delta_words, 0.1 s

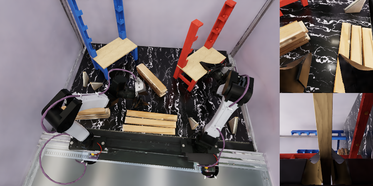R 382 762 655, -40 -4 92, -2 100 3, 10. L 28 784 423, 95 30 6, 6 0 -100, 55. Camera 899, -1 86 51, 100 1 0

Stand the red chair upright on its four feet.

R right 2 away 5 tipaway 1 cw 1 tipright 1 close 10 L open 1
